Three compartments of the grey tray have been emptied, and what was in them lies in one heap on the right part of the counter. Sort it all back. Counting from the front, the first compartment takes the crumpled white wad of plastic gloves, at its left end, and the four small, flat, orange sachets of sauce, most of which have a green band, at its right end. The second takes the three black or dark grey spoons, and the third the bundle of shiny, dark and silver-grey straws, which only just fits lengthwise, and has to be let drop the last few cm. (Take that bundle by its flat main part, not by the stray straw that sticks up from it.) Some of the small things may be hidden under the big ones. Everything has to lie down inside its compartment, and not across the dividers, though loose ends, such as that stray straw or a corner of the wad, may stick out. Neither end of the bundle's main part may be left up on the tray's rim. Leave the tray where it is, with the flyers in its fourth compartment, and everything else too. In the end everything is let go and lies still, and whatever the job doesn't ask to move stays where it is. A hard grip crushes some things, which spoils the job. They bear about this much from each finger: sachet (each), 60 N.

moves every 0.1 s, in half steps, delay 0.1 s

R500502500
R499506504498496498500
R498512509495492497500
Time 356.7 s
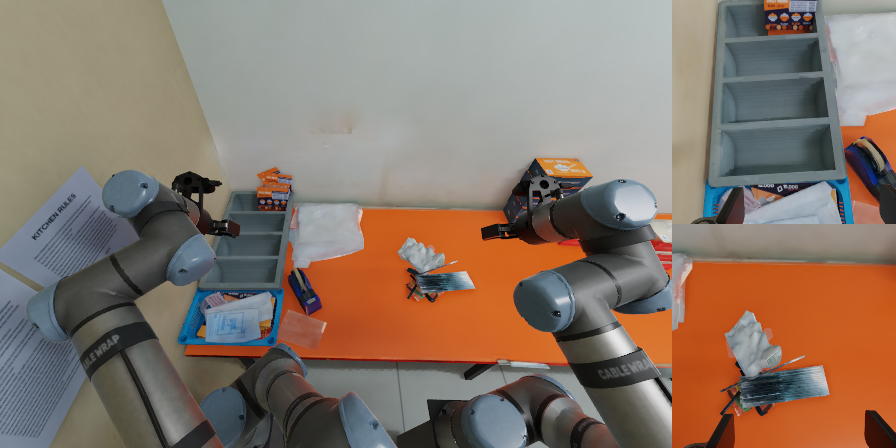C548 R605639363501587549600498501088 L424642368504589546600498495088

R497520513493486493500
R496530519490480492500
R495538526486474491500
R494546530483468489500
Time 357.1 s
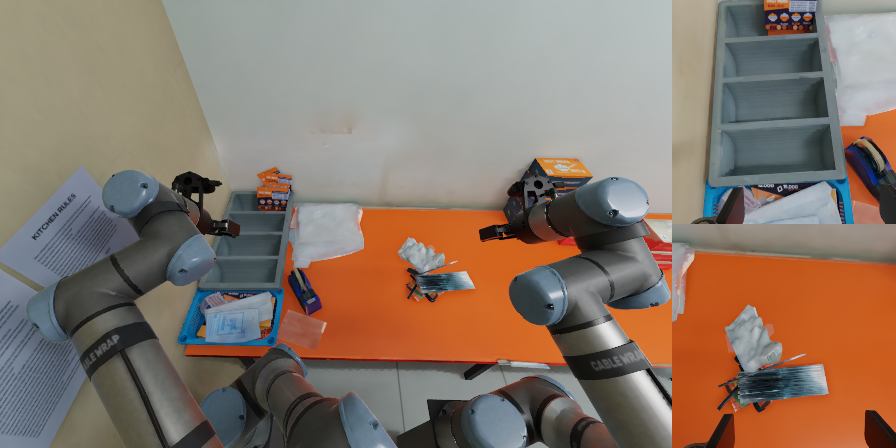C548 R604642365500589546600496507088 L424642368504589546600498495088

R495556536481462488500
R496564540479456488500
R497574544477452488500
R499582545476446491500
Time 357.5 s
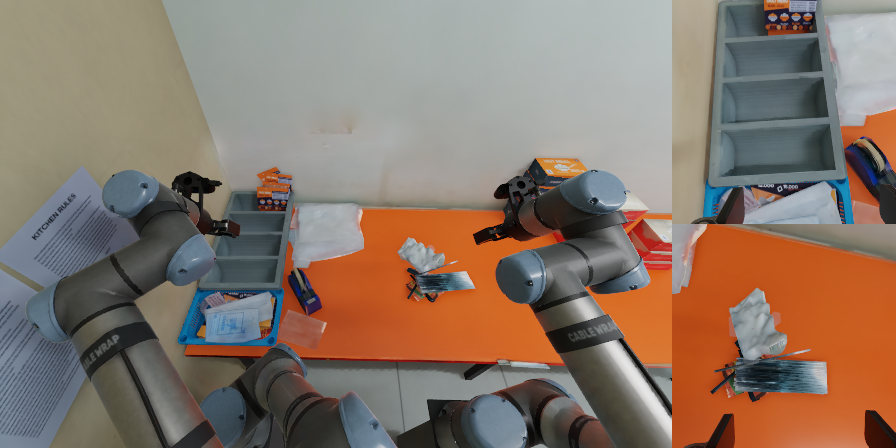C548 R604649369498592538597492524088 L424642368504589546600498495088

R501590547476442493500
R506596548474438495500
R508602547475436499500
R512608549476434501500
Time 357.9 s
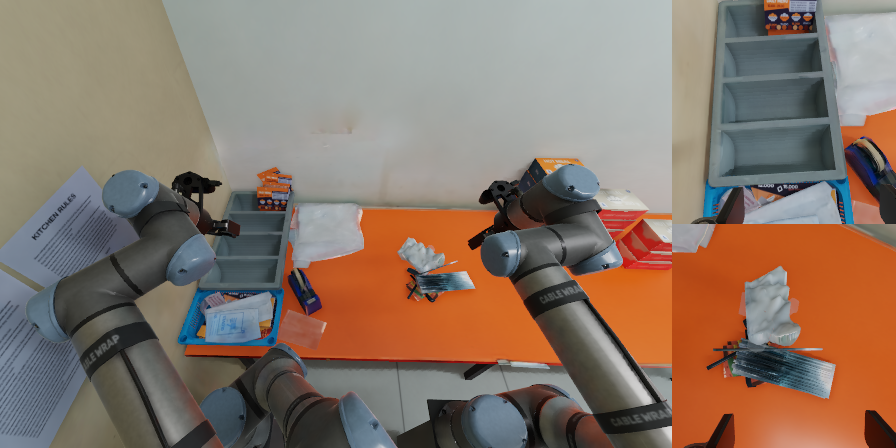C548 R604659374494596529589492545088 L424642368504589546600498495088

R515614546478432504500
R519620545479430508500
R523624542482430514500
R524626540485430517500
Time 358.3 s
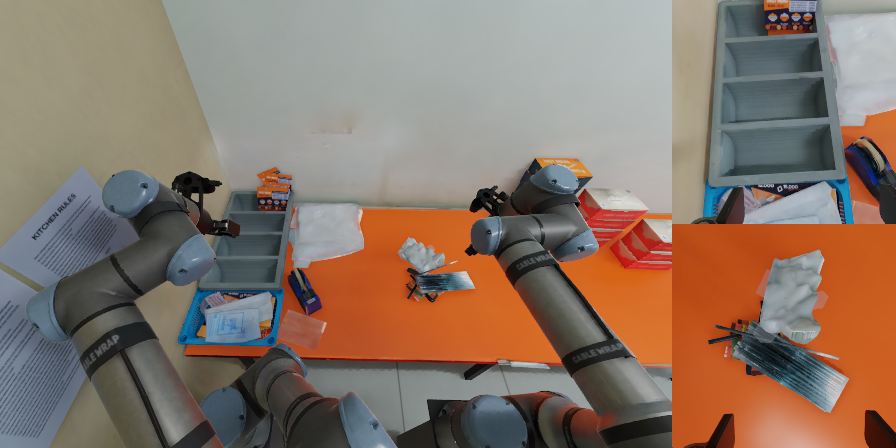C548 R605673380487598516573499568088 L424642368504589546600498495088

R528628535488430521500
R529628533491432524500
R532628528495434526500
R533626524498436529500
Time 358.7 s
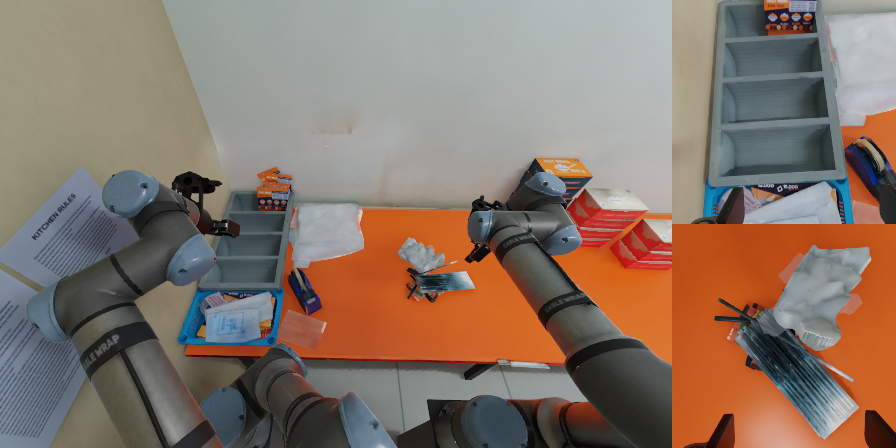C548 R609690384474597503546510588088 L424642368504589546600498495088

R535624519502440530500
R536622515504442532500
R535618513509446533500
R537614509511450533500
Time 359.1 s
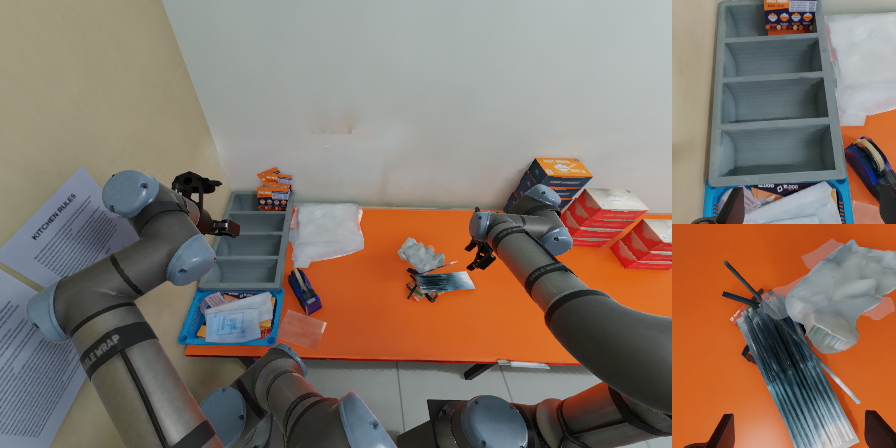C548 R612703386464593496524514596088 L424642368504589546600498495088

R534608507513454532500
R533602503515460532500
R531594502514464530500
R529586500516468527500
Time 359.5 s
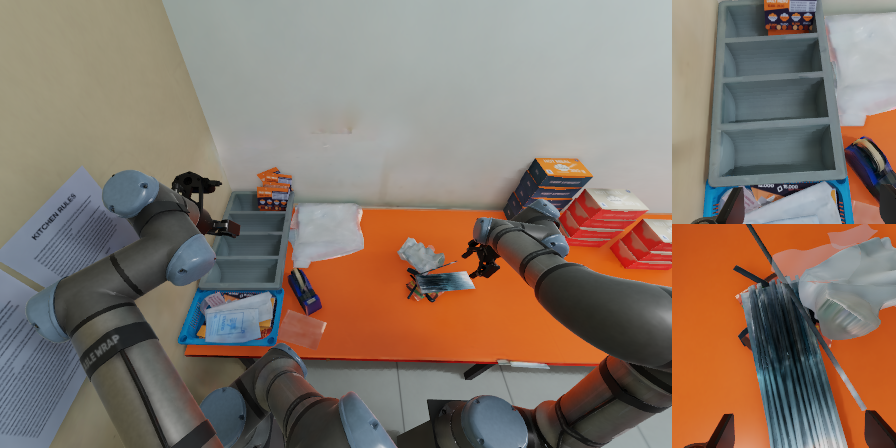C548 R617718387452587491501510599088 L424642368504589546600498495088

R526576499515472525500
R522566498515478522500
R520554498514482518500
R516542499511486514500
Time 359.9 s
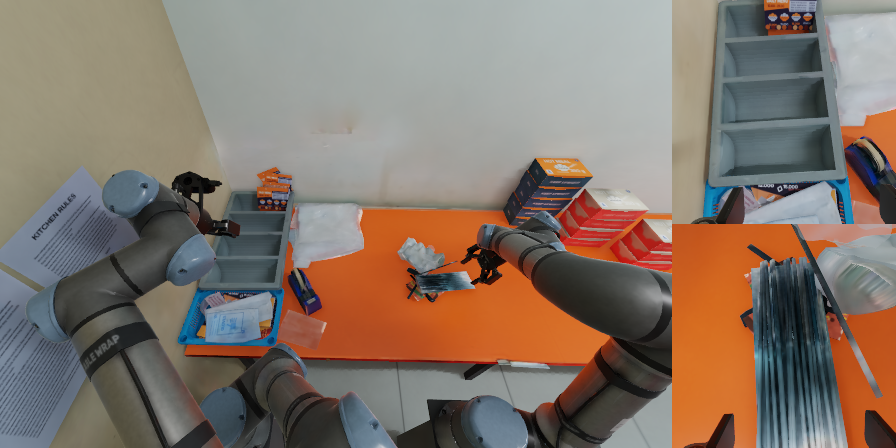C548 R619726386445583490490505599088 L424642368504589546600498495088

R512530500508490511500
R508520500506494507500
R504512501503496504500
R502506502
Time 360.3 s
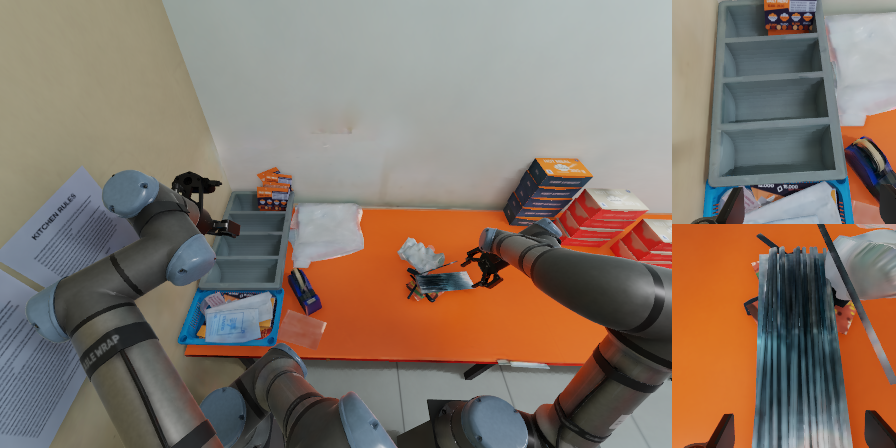C548 R621730386441580491485501599088 L424642368504589546600498495088

hold
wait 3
R494510501
R486518501498500498500
R478528502
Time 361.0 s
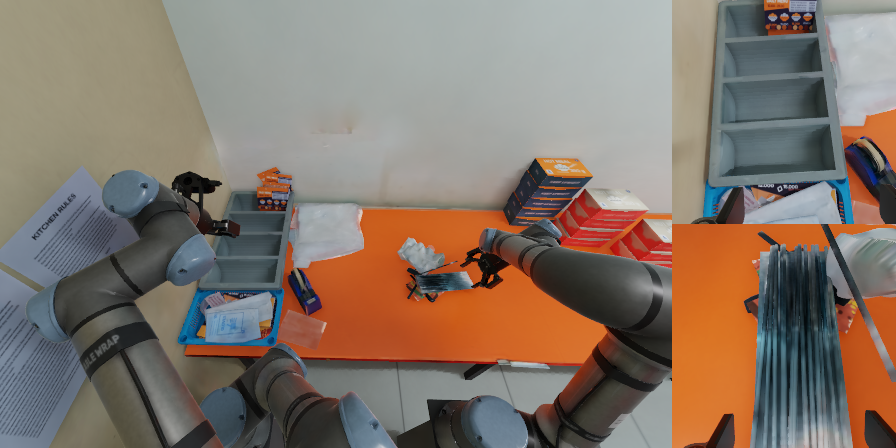C548 R621731386441580491484500599088 L424642368504589546600498495088

R476528501
R473532499
R473536497
R473538495
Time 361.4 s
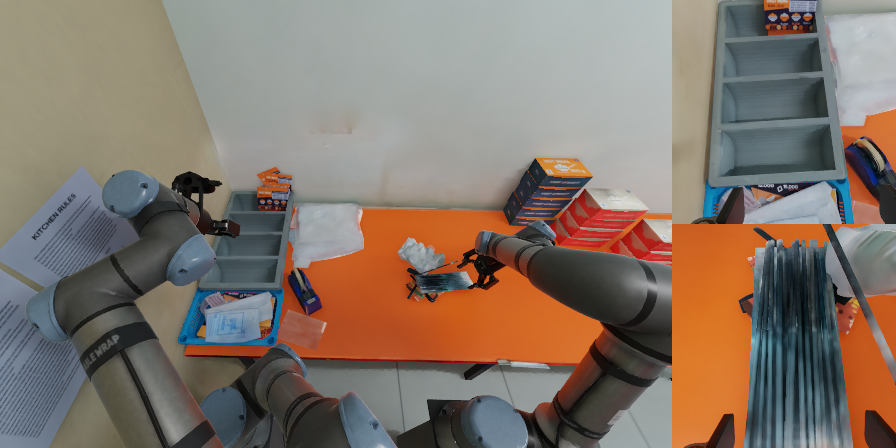C548 R618734387441580490484501599088 L424642368504589546600498495088

R474534495
R476528495
R481524496
R485518495
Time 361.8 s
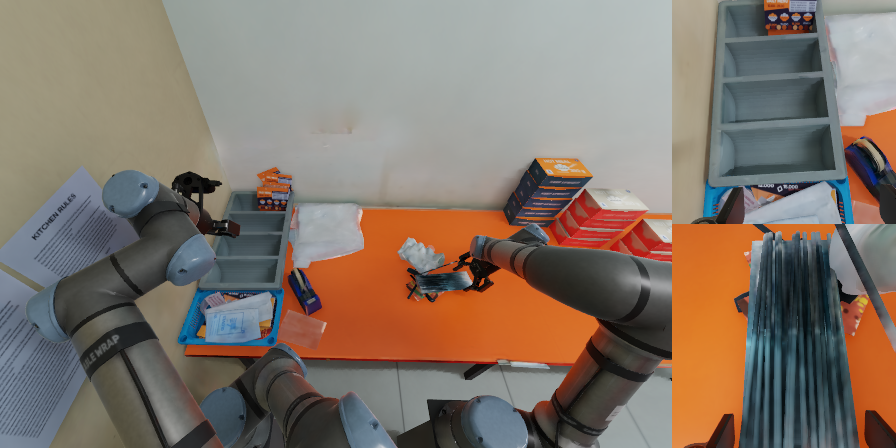C548 R616738386442580490484501599088 L424642368504589546600498495088

R487514497
R491510498
R493506497
R496504499498500500460
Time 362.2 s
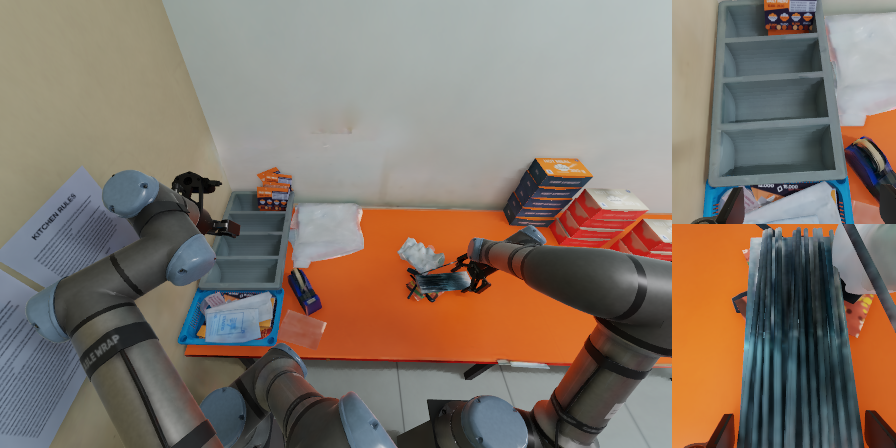C548 R614740386442580490484501599088 L424642368504589546600498495088

R498502498498500500460
R498502498498500500460
hold
R498500500500500498460
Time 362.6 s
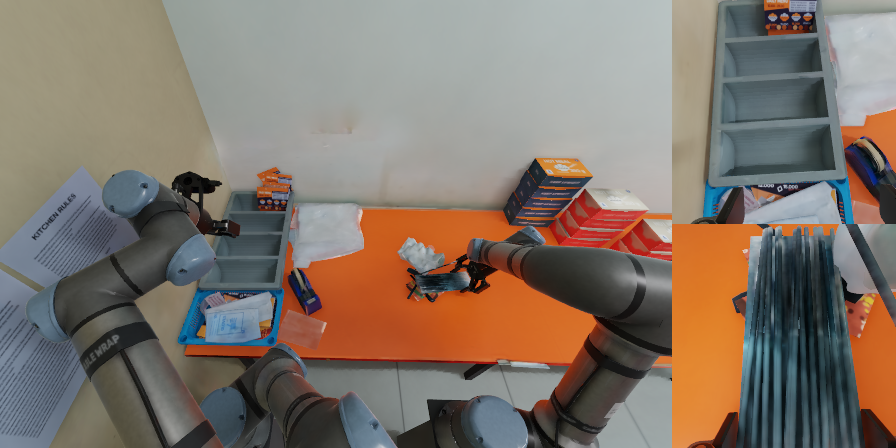C548 R614740386441580489484502599083 L424642368504589546600498495088

R498500500500500500460
R500498500500500500460
hold
R501492496500498500490
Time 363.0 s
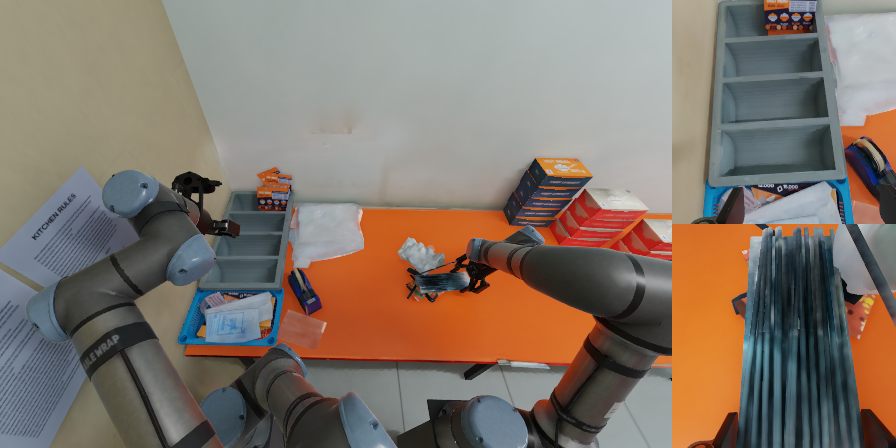C548 R614740386441580489484502599083 L424642368504589546600498495088

R502486491500494500490
R502480489500492500490
R504474489502490500490
R502466487502492500490
R502460487502492500490
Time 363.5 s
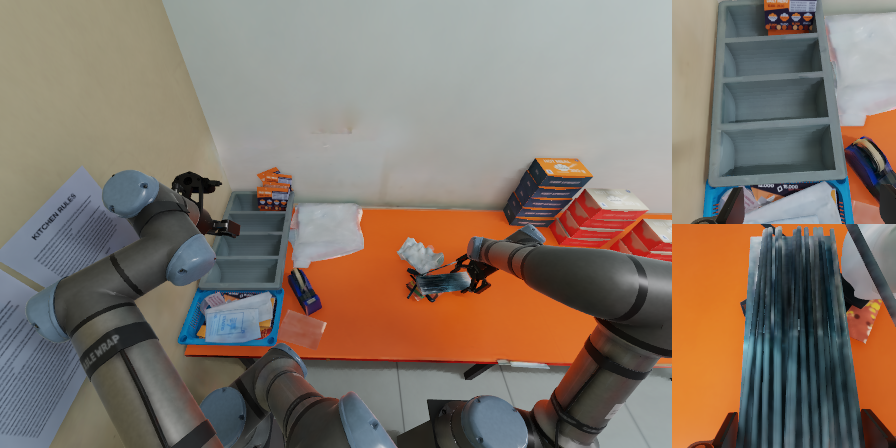C548 R614738384442580487481502598083 L424642368504589546600498495088

R500456488502494500490
R500452488502494500490
R500450488
R500450488502494500490
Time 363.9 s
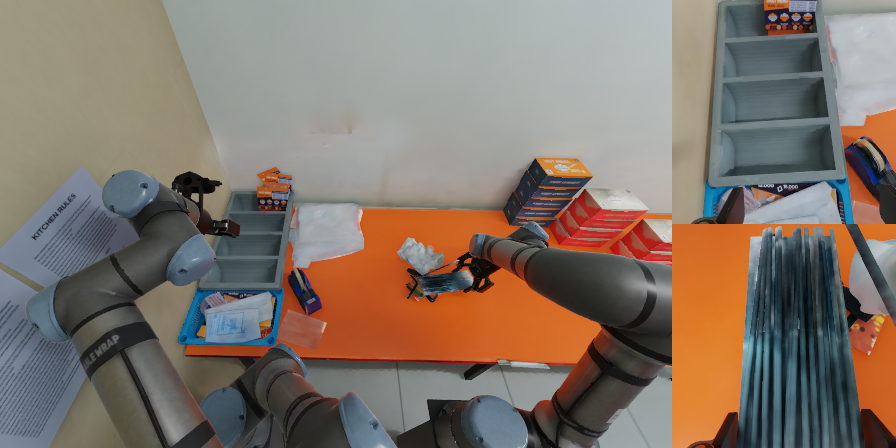C548 R614734383442580486479502598083 L424642368504589546600498495088

R500450488
R500448490
R498448492
R499448494500500500490
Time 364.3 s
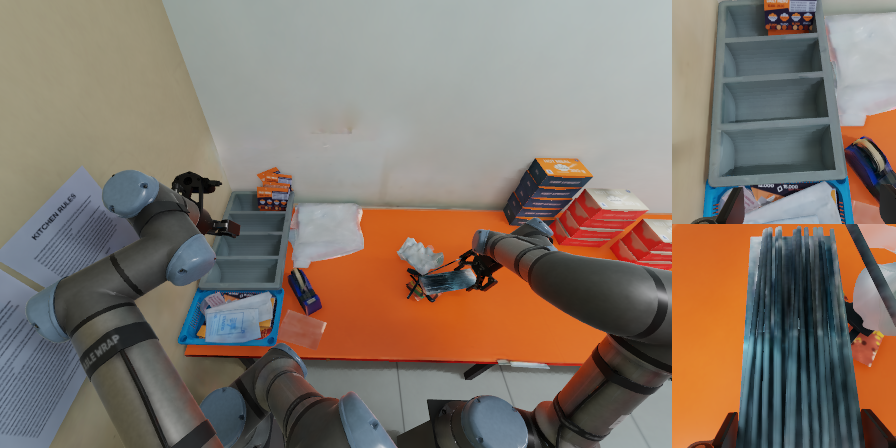C548 R614728381442580485477502597083 L424642368504589546600498495088

R499448496
R498448498500504500490
R498446498
R498446498
